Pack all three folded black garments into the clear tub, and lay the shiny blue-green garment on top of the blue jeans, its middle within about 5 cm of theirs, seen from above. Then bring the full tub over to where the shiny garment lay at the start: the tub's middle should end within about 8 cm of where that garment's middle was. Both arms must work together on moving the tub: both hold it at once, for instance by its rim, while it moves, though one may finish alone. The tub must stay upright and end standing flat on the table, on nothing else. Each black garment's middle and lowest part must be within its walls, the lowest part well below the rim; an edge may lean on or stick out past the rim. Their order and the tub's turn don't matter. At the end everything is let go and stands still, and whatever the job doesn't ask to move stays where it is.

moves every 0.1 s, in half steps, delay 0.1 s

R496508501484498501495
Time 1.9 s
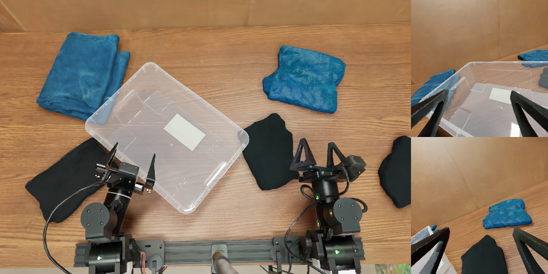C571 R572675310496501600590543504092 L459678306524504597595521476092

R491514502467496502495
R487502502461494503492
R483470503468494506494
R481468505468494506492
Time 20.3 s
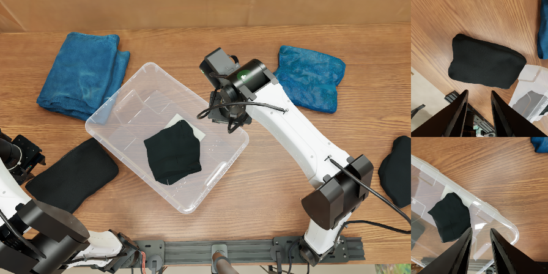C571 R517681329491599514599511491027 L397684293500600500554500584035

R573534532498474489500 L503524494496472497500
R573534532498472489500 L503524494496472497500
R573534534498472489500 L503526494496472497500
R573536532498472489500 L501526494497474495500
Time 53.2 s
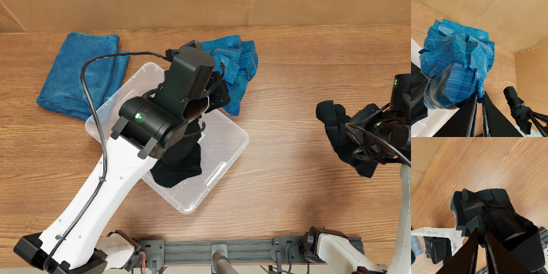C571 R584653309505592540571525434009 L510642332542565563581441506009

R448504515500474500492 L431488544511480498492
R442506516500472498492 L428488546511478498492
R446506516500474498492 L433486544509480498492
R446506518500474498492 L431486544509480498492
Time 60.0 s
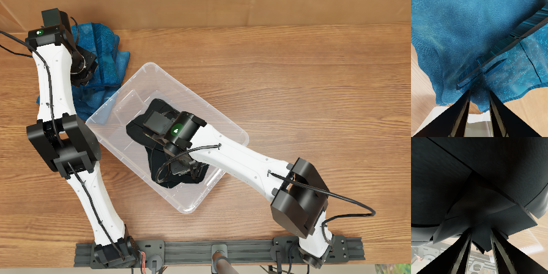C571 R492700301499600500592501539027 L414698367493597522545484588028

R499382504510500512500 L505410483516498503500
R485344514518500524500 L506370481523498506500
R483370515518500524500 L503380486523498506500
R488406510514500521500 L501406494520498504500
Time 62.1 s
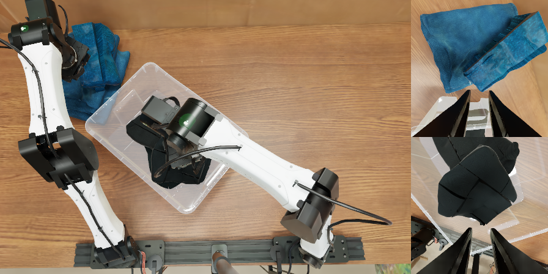C571 R492680301492600505591505540027 L415681365491594532546476586028

R507506540502490511505 L553510555514504501500
R514508545500490510505 L569522554511506498500
R515512539498488510505 L573528556511506498500
R514516535496486509500 L569538557509504496500
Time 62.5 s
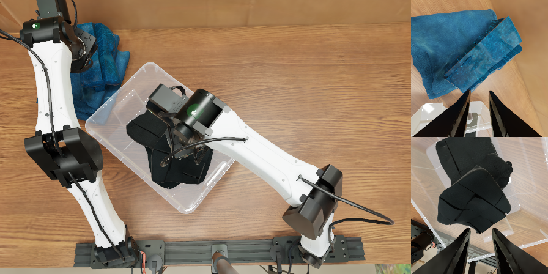C571 R492679309487599509590508543032 L421679374490590543549466581028

R512516533496484511500 L564554552505504495500
R512516533496482511500 L563568554503504494500
R513518531498482512505 L559592554497504493500
R511518530498482512505 L556616549489502492500
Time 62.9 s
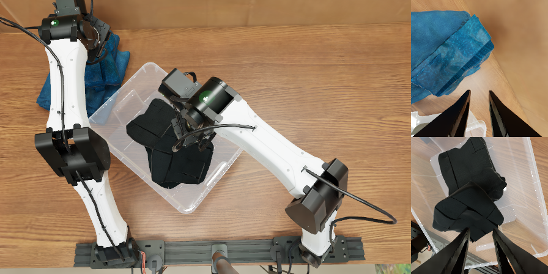C571 R494680318480597511586512550037 L431676386492583556551455573028

R511518528498482510500 L547634541485502493500
R511516530498482512500 L538630538487500494500
R510520532500482512505 L529624530487500495500
R510524532498482510505 L527628521482500497500
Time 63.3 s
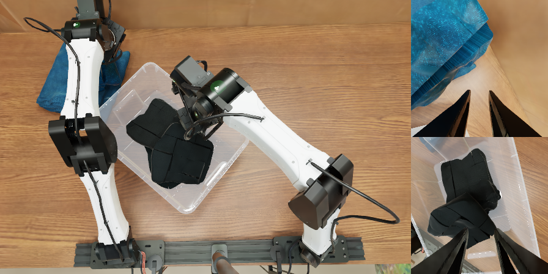C571 R495679325473595513581515556041 L435689392495584554550455574028

R511524530498482510500 L512628512480500498500
R508526534500482510500 L498614510484500499500
R508530536500480510505 L483578505490500500500
R508536534499480508505 L476554500491502502500
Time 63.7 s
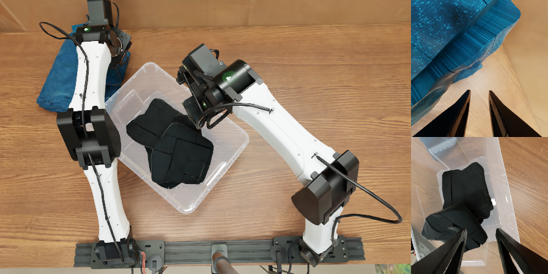C571 R497678331467593516577516562044 L436700393495587549550460577028

R508540532499480508500 L463550493489500504500
R506544534499480508500 L455550490489500504500
R503550519493484505500 L469550492489502504500
R503554517491486502505 L473552491489504504500
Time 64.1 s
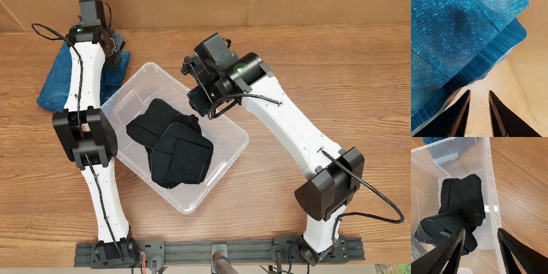C571 R498677339461590520570515569048 L429700393494587549549460578028

R499552516491486502505 L476552489489504504500
R502550521493488503500 L472552489487502504500
R501546516493490503500 L476552489487500504500
R499538514493490505500 L476552489489500504500
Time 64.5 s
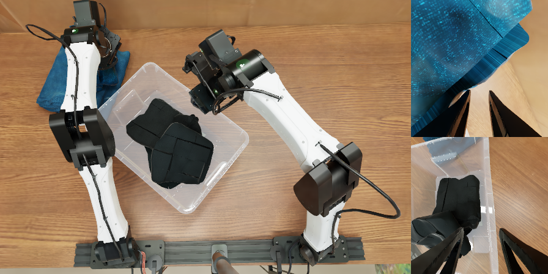C571 R499679342459589520567515573052 L427700392494587549550460577028

R498538512493490505500 L477552492489502504500
R497540516493492505500 L476554489489502504500
R499538518495492505500 L473554491489500504500
R499538518495492505500 L474554489487500504500
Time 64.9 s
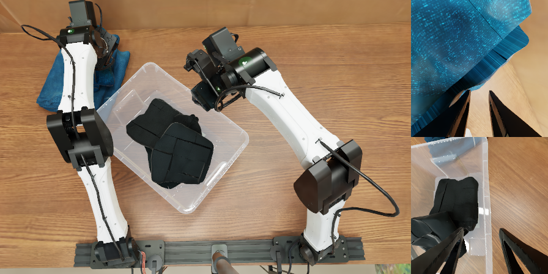C571 R499680344457588520564514575052 L425700391493587548550461577028

R497536514493492505500 L477554490487500504500
R497536506491494504500 L485552493489500504500
R495536503491496502500 L489554494489500502500
R495532503491498502500 L491554494489500502500
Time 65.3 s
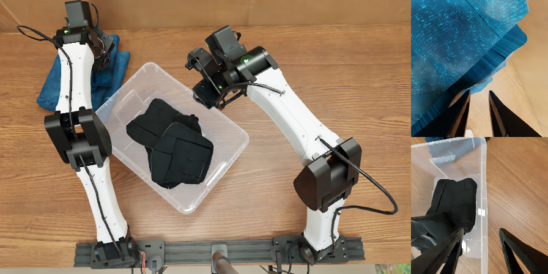C571 R500680346456588520562513577052 L423700391493587548550461577028

R496532501489498502500 L491554494489500502500
R496532501489498502500 L491554494489500502500
R498528502491498502500 L491552494489500502500
R498516502 L493546493489500502500
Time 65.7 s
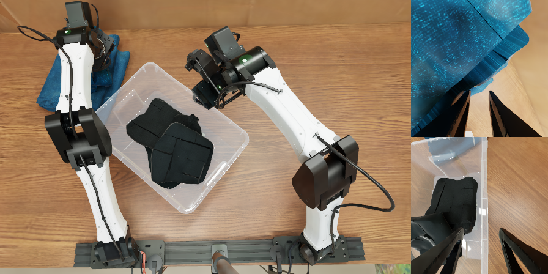C571 R499683346456588517562516577052 L423701391493587548551462577028

R498506500 L494540491489500502500
R500506498 L494536491492498501500
R500506498 L494534491492498501500
R502506498 L494534491492498501500
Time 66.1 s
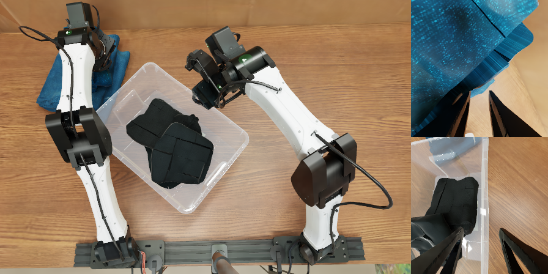C571 R499683346454587516561517577052 L423702391493588548552463577028

R502506498 L494532491492498501500
R502506498 L494532491492498501500
R502506498 L494530491492498501500
R502506498 L494530491492498501500
R502504498 L494528491492498501500
L494528491492498501500
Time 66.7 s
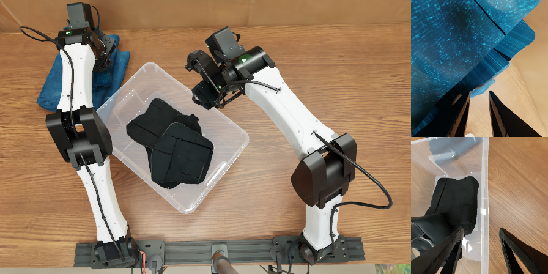C571 R499684346454588516561518577052 L423703392493588547552463577028

L494528491492496501500
L494526489492496501500
L494526489492496501500
L494526489492496501500
L494526489492496501500
L494526489492496501500
L503482486500498502500
L513440484506498501500
L523404466506498501505
L530370449506498501505
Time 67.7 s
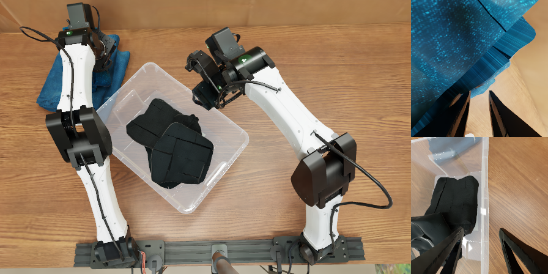C571 R499684346455588516561518577052 L423703391493588547552463577029

L532356435504498501511
L535354433504498499509
L535370433502500498511
L532388437501500496507
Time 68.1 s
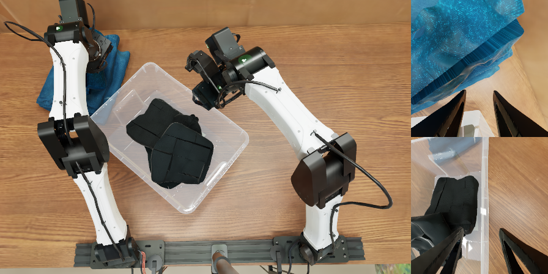C571 R499684346455588516561518577052 L424691379492592539551470581043

L531396441501500496510
L533392443503500496508
L528392469513500498500
L524396490522500500500
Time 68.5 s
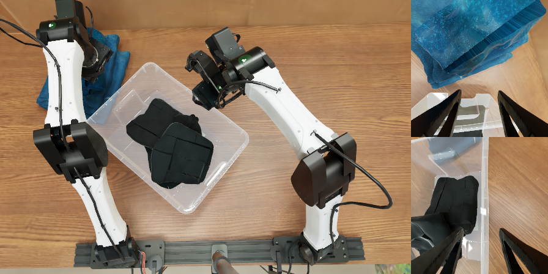C571 R499684346455588516561518577052 L426686367494596527550479584055

L522410502522500500500
L522422500520500500500
L520428502518500499500
L520430500518500499500
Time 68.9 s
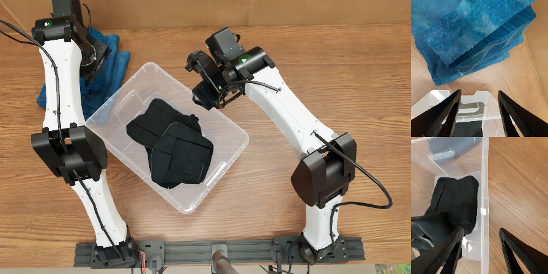C571 R499684346455588516561518577052 L426683367494595529550478584055

L520434502516502499500
L516450501512502500500
L510474502508500499500
L504496499
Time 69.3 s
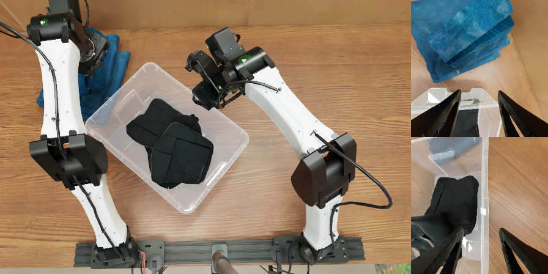C571 R499684346455588516561518577052 L428675367493593536550472582055

L502508498
L502512498
L500512498
L500510498
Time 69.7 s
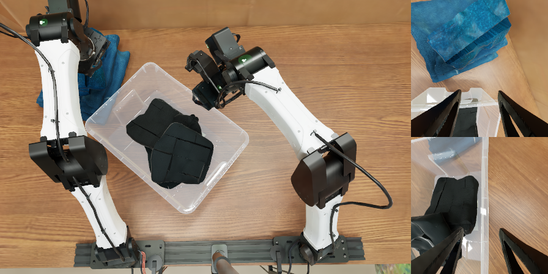C571 R499684346455588516561518577052 L429674367493592537550471582055

L500508498
L500504500
hold
hold
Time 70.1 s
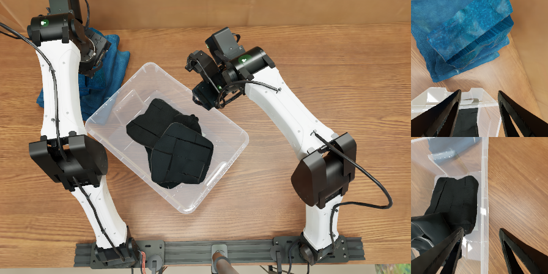C571 R499684346455588516561518577052 L429675367493593537550471582055

hold
L511502474499498504500
L522506447501496508500
L530504426500494512500
L529496420501492516500
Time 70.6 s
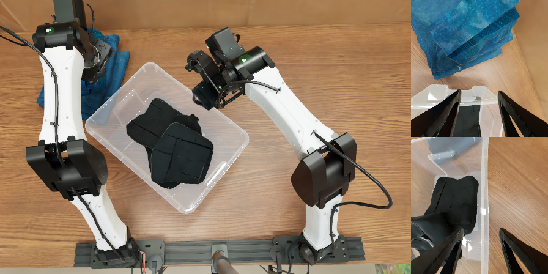C571 R499684346455588516561518577052 L432677362493593536550472582055

L523502421501490518500
L519510422498490520500
L516514424498488520500
L516514424500488520500
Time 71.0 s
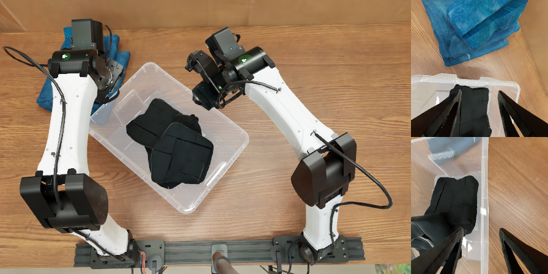C571 R499684346455588516561518577052 L439677347484591537551475582055

L514512423500488520500
L514510423502488521500
L514512425502488521500
L514512425502488521500
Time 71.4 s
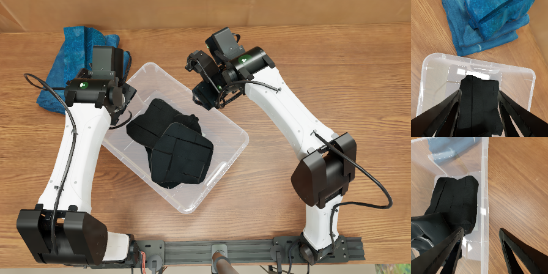C571 R499684346455588516561518577052 L445678333477589538551478583055

L513512427502490521500
L513512429504490521500
L513512427504490521500
L512512427504490521500
